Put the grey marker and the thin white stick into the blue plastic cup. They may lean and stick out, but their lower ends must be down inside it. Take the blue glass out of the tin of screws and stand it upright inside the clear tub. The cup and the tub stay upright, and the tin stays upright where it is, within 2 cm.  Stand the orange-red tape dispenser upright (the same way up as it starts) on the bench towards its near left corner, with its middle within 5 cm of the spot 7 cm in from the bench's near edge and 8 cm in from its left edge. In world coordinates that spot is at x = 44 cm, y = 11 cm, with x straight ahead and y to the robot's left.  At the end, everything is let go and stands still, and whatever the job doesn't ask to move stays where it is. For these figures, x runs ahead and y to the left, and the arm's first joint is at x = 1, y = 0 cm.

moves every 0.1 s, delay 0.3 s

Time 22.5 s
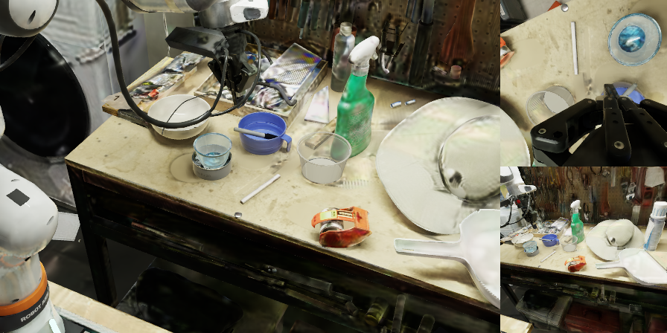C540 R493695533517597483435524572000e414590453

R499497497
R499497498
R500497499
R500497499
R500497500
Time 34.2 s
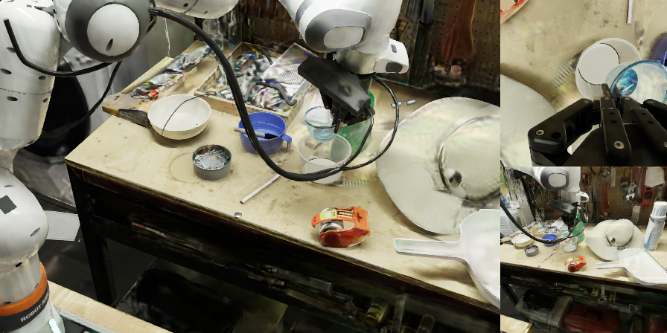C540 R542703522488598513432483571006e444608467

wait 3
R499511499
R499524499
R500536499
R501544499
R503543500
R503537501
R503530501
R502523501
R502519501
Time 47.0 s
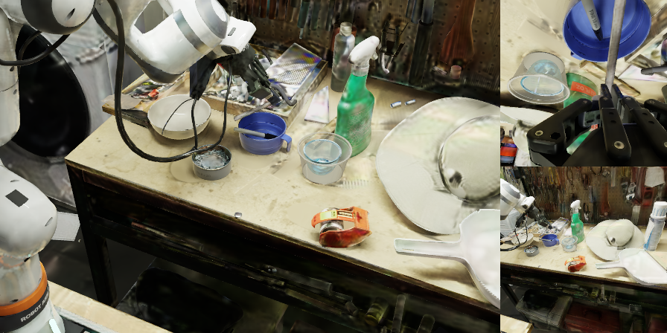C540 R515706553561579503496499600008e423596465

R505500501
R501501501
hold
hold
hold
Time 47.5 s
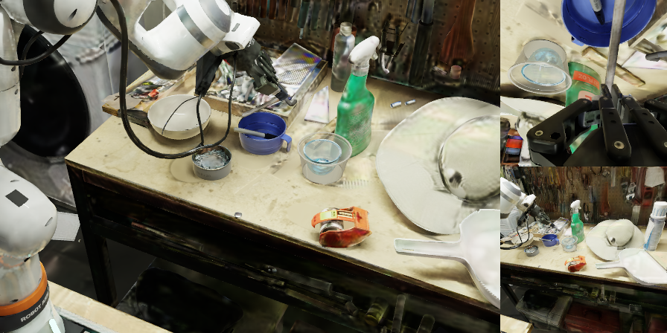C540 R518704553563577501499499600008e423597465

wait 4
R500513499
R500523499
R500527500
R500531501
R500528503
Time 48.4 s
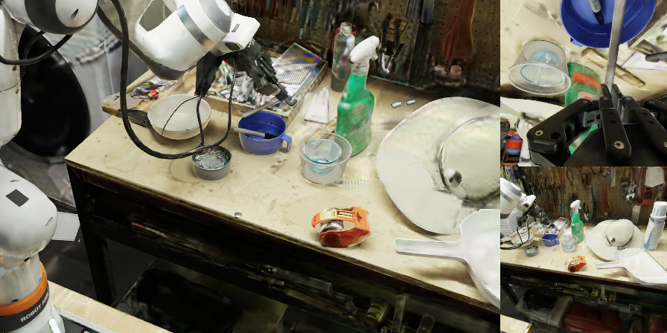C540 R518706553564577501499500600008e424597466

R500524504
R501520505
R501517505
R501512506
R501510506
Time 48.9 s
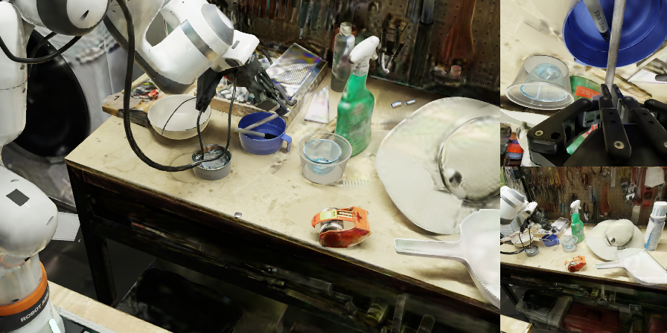C540 R518715552564577499500501600008e426600470

R501510506501499500493
R501511506
R501513506
R501511505
R501508505
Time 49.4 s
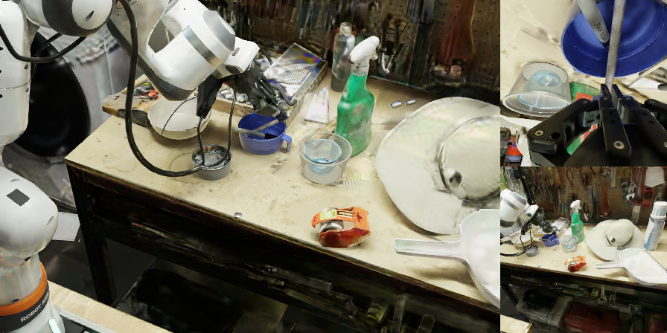C540 R518718552564577499500501600008e427601471

R501505505
R501504505
R501503504
R500503504
R500503502
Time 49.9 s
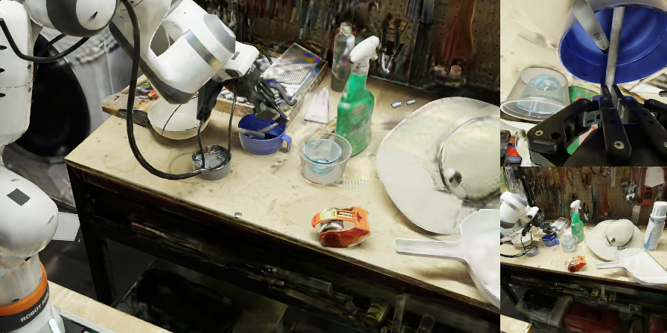C540 R519720553564577499500502600008e428602473

R500502501
hold
hold
hold
hold
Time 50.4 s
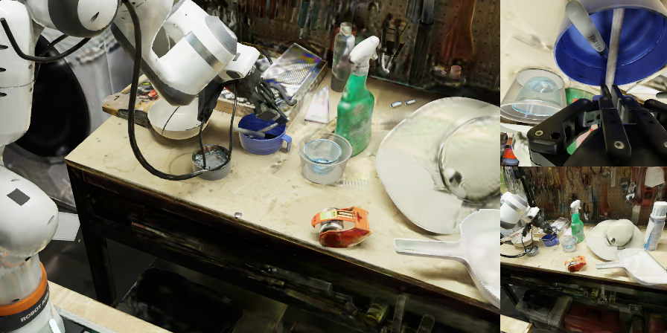C540 R519721553564577500499501600008e428602473

R500499500500500500540
R500499500500500500540
R501483496500500501540
R502467492500500502540
R508465471500500507540
R512467449499500512540
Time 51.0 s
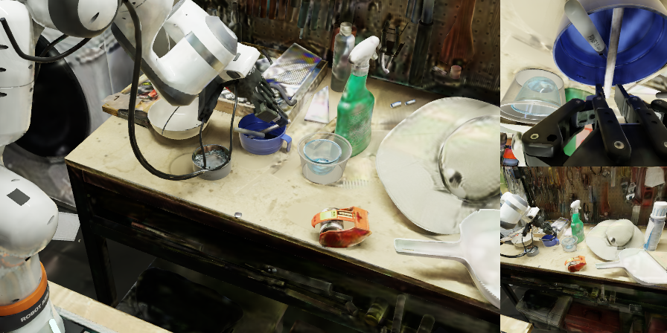C540 R519721554564577500499500600029e428602472

R515479430498500516536
R513489419498500519526
R510496417499500520517
R506498420500499520507
R505499423500499519500
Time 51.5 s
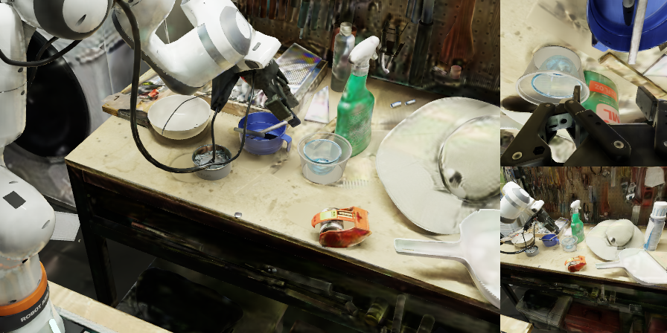C540 R528712540554584499502500600077e428598464

R505499425500498519500
R505499426500498519500
R504499426500499520500
R504498427500499520500
R506497430500499520500
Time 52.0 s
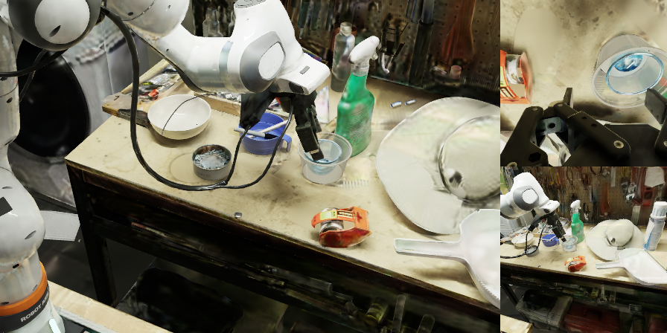C540 R536712511534594498505500600084e428595455

R507496439501498519500
R507497448501498518500
R504502465502498517500
R502508479502498516500
R500509494502498512500
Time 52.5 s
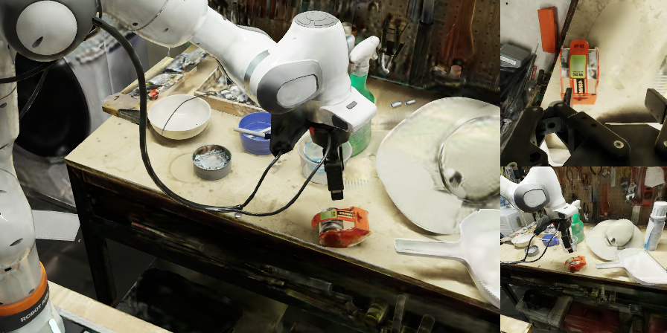C540 R541711483513599498507502600084e431595450

R498508502502498508500
R497505506502498506500
R495502506502498505500
R494500506502497504500
R493499506502497504500
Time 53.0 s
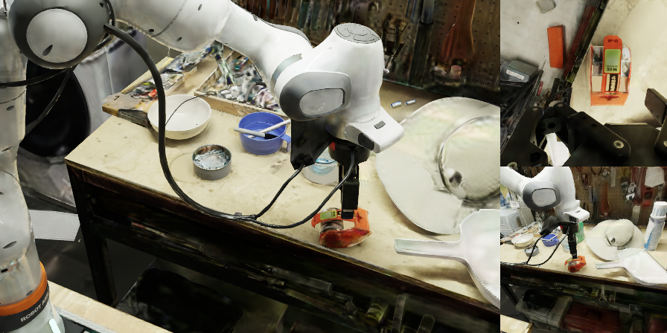C540 R543713476503600498508502600084e435597449

R494499505502498503500
R496499504
R498500502
hold
hold
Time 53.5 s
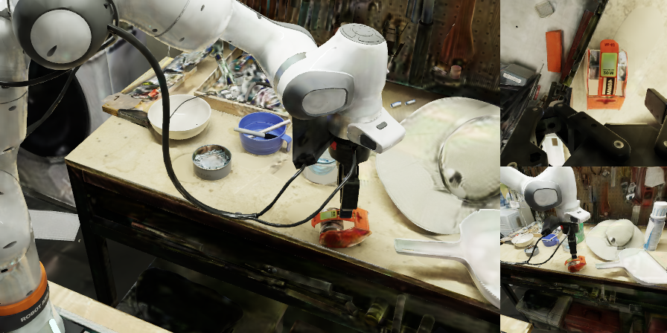C540 R541713478500600499506501600084e436597450

hold
hold
R500515499
R501526500
R501530501500501500500
R502532501
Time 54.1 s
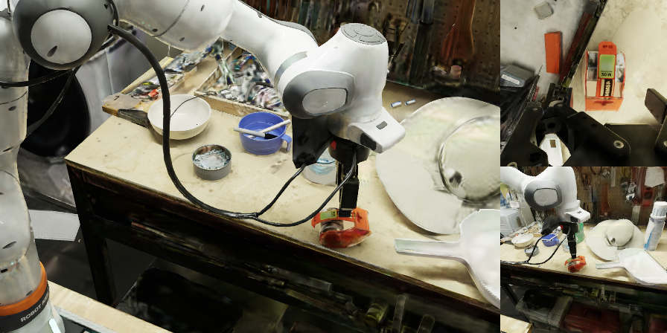C540 R541713478499600500505500600084e437598450

R502529501
R502525501
R502520501501501497500
R501516501501501497500
R500511501501501497500
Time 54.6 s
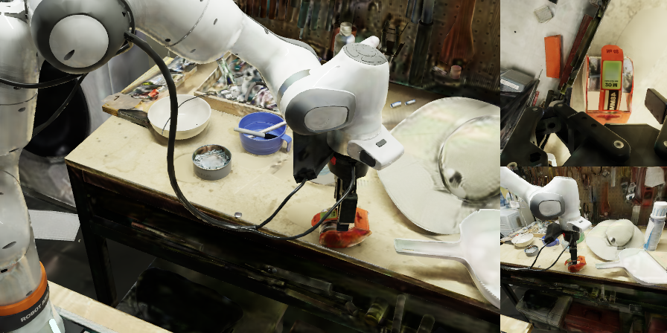C540 R541724478497600499506501600084e441600452

R499509500
R499509500
R499510500
R498511500
R498510500
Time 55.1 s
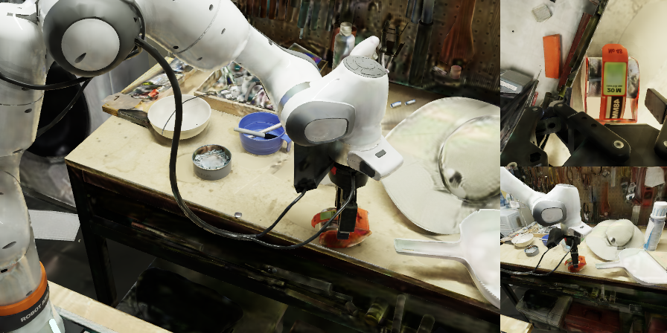C540 R542728478498600499507501600084e443602453

R498507500
R498504500
R498502500
R498501500
R498501500
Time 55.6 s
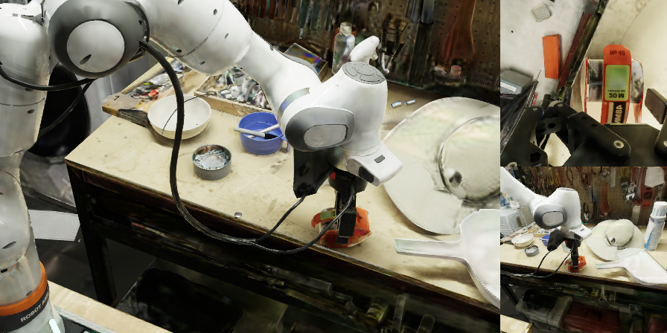C540 R542731478498600499507501600084e444603453

R497500499
R497498500
R497497500
R498496500
R498496500
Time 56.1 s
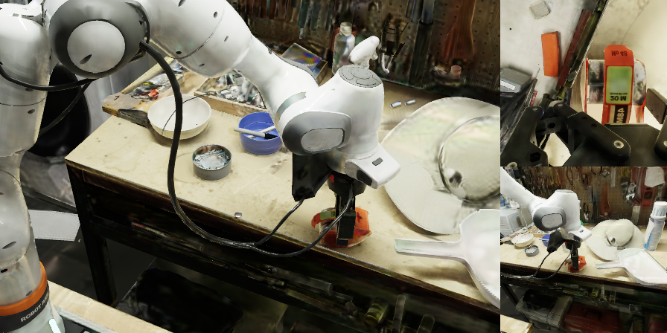C540 R542732478500600500507500600084e444603453

R499498500
hold
hold
hold
hold
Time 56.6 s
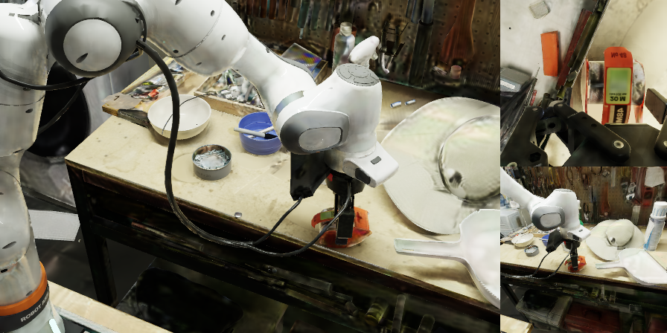C540 R541731478500600500507500600084e444602453

R500501501500501500460
R501500501500501500460
R501500500500501500460
R501500500499500500460
R501500500499500500460
R501501500499500500460
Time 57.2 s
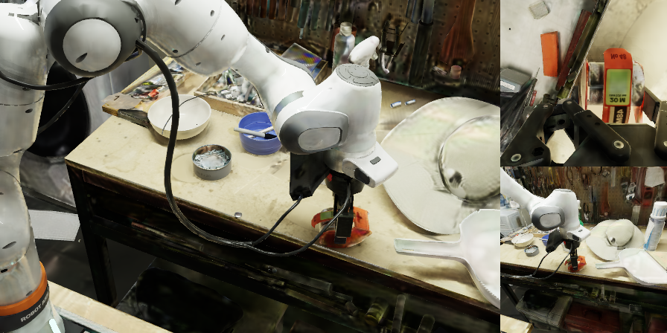C540 R541731478500600500507500600061e443602453

R501501500499500500460
R501501500499500500460
hold
hold
hold
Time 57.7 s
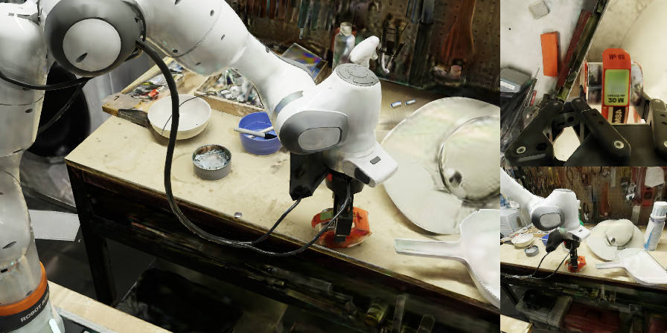C540 R541731478500600500507500600056e443602453

R501501498
R502490497
R502480497
R493462502
R484446508
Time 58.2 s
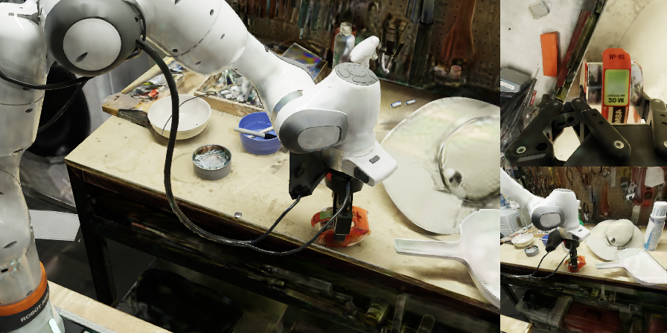C540 R541731479500600500507500600056e442602453

R471451516
R460461520
R451477521
R457489514
R456494513
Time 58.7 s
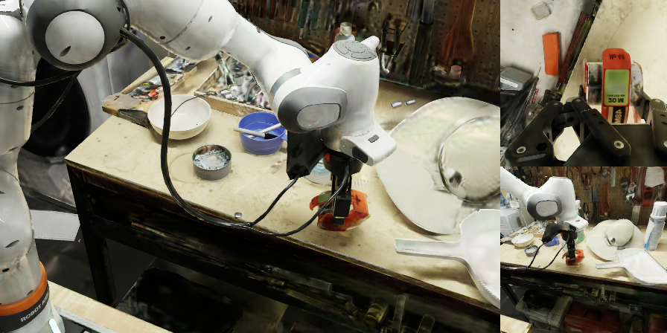C540 R538719483501600499508501600056e437598452

R456495514
R453495517
R461494515
R460494516
R460494516
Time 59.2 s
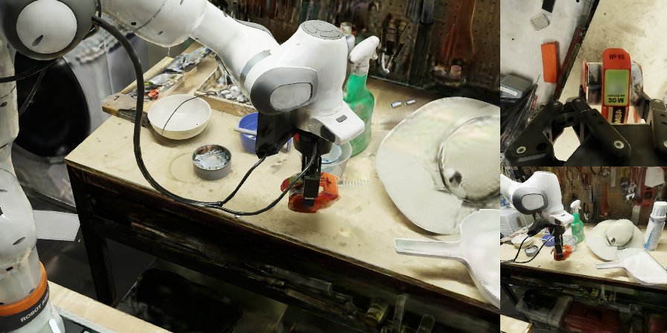C540 R523717490498600498508502600056e428594450

R456494518
R463494515
R462494516
R461494516
R457494518
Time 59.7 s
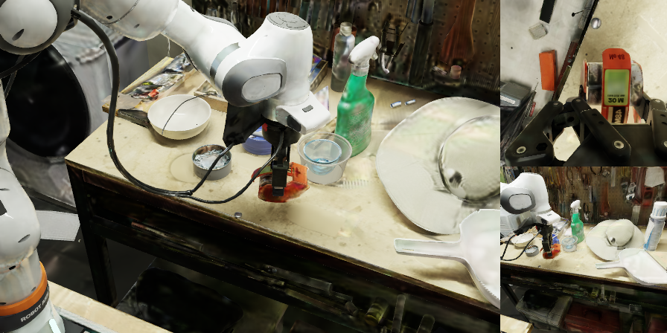C540 R509717497498600498507502600056e421591448

R464494515
R463494515
R462494516
R458495518
R466495515
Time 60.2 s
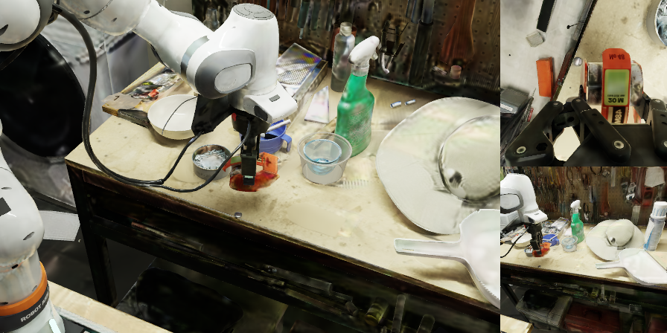C540 R496717504498600498507502600056e415589446

R464495515
R463495516
R459495518502499498490
R466495515
R465495516
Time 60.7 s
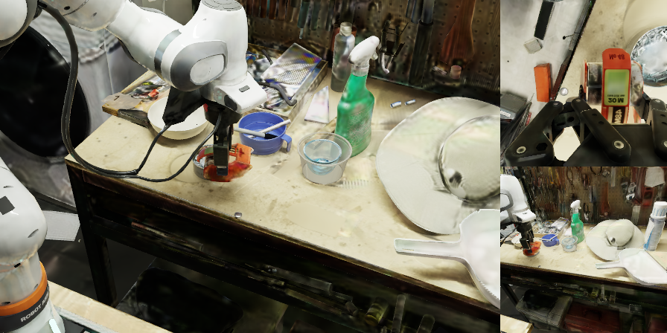C540 R483717511498600498507502600056e409588445

R463495517
R458495520
R465495517
R463495518
R462495518503501500490
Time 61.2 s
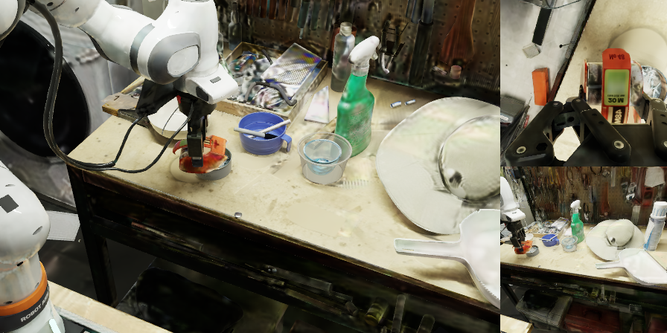C540 R470717518499600497506503600056e405588443

R458496521
R465496517
R464496517
R462496518
R458496521
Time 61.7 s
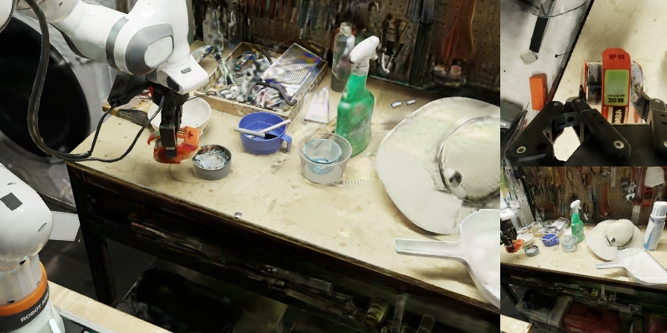C540 R457717526499600498506503600056e402588443

R465496517
R463496518
R463496519
R458496522
R466496519
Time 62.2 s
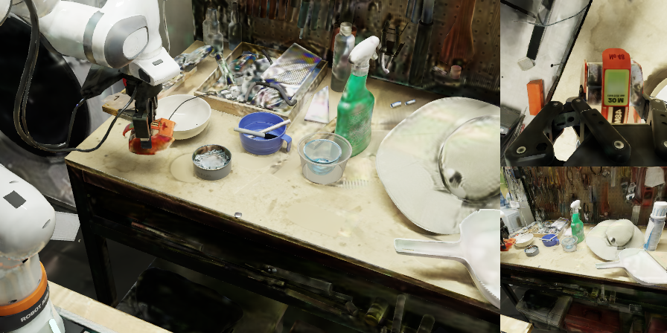C540 R444717533499600498506502600056e400588443

R465497521
R464499523502500500490
R460501526
R466501524
R477512520
